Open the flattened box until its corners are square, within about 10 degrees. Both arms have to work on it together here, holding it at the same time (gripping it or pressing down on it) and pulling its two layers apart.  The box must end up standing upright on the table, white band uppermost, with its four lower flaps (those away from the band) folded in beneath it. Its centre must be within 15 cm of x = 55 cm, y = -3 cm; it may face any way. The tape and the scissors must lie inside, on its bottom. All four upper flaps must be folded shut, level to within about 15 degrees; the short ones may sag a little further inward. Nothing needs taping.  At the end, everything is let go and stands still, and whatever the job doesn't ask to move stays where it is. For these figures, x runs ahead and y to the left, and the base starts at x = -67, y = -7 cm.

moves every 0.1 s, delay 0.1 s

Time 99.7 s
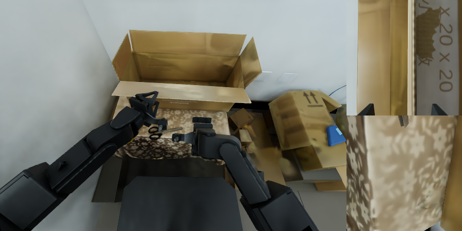C561 R524642307501584554504446584094e575614228 L484609328552523583498597474044e398596241

L483515483491486504500
L484519479488485504505
L486519479488486503505
L489514481490486501505
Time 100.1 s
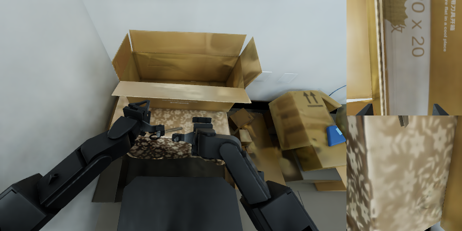C561 R524642307501584554504446584094e575614228 L475615322532537587495593463047e398596235

L489517480489485502500
L489519479488485502500
L489518480489485501500
L488517481489485502500
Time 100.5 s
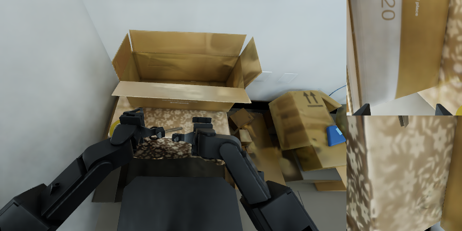C561 R524642307501584554504446584094e575614228 L467621316505552586501586448051e403601228

L488519480488485502500
L487521484487487500505
L486526486484489497505
L480528491483490496500
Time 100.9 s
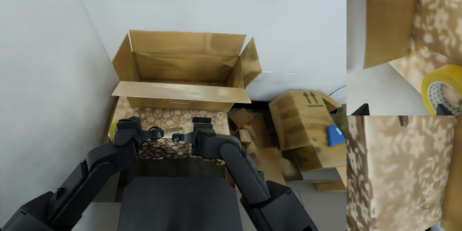C561 R524642307501584554504446584094e575614228 L462626311491564576509577437054e408604224

L478534492481490496500
L484525495488493499500
L488523496490494498500
L489524493487494496500
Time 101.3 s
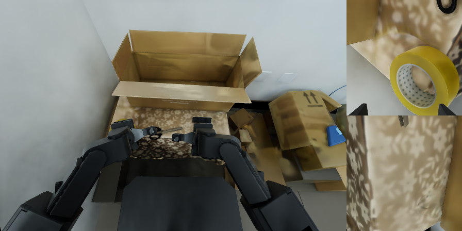C561 R524642307501584554504446584094e575614228 L455634308487578561519563425055e409605222

L486524495487494497500
L491516499493496499500
L494514499494496499500
L496515496492496498500
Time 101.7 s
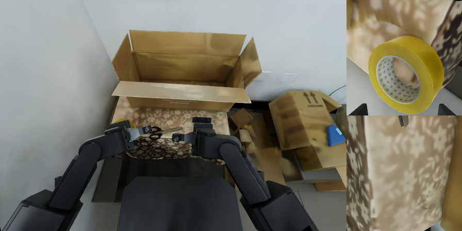C561 R524642307501584554504446584094e575614228 L450640307486585551525553419055e410605223

L495515498493497498500
L495513498494497498500
L496513496493497498500
L495513497494497499500
